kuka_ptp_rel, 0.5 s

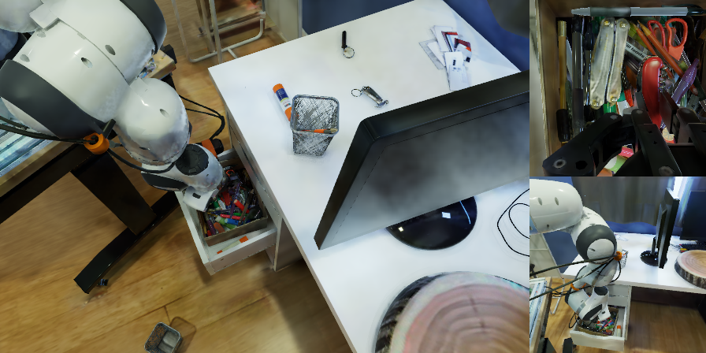R joints 9 88 7 -111 -26 197 64, 302 208 -284, -10 23 -97, 49 86 15, 20. Camera 692 -46 666, -30 35 -89, 75 66 0

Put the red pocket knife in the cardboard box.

PTP_REL {A1 0.08, A2 -0.05, A3 0.00, A4 -0.16, A5 0.29, A6 0.25, A7 -0.26}
GRIP(38.5)
